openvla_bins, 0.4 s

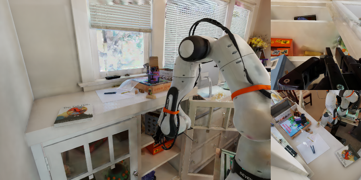R 152 364 922, -18 85 49, -83 13 -54, 14. Camera 697, -2 -96 -29

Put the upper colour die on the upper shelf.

131 56 99 118 131 118 40
